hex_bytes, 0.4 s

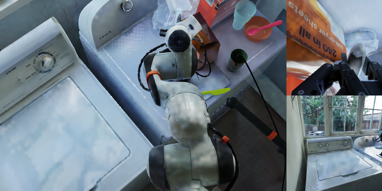R 137 1165 701, 8 81 57, -99 -1 14, 25. Camera 1295, 0 94 34, 100 0 0

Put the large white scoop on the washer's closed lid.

6F28035E58097F37F4FFF
